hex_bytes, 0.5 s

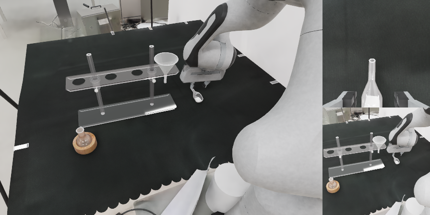R 187 604 751, -13 99 -1, 94 13 31, 45. Camera 657, 2 71 71, 100 -3 0

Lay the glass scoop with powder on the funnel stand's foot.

6B279A7F76C5BB87D738A
